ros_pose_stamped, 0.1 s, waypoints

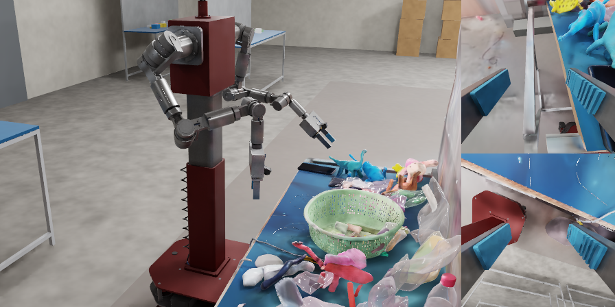R 334 -330 112, -1 0 -100, 40 -92 -1, 74. L 457 379 89, 74 2 -68, -2 -100 -5, 74. Base. Camera 869 -1863 847, -36 87 -34, 92 38 0
right_pose: {position: {x: 0.3335, y: -0.3302, z: 0.1122}, orientation: {x: -0.979, y: -0.205, z: 0.006, w: 0.002}}
right_gripper: {position: 0.0740}
left_pose: {position: {x: 0.4567, y: 0.3790, z: 0.0888}, orientation: {x: -0.916, y: 0.019, z: -0.401, w: 0.018}}
left_gripper: {position: 0.0740}
base: {forward: 0.0000, left: 0.0000, turn_left: 0.000}

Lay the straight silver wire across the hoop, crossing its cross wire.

right_pose: {position: {x: 0.3334, y: -0.3300, z: 0.1121}, orientation: {x: -0.979, y: -0.204, z: 0.007, w: 0.002}}
left_pose: {position: {x: 0.4563, y: 0.3799, z: 0.0881}, orientation: {x: -0.916, y: 0.019, z: -0.400, w: 0.018}}
base: {forward: 0.0169, left: 0.0107, turn_left: 0.000}
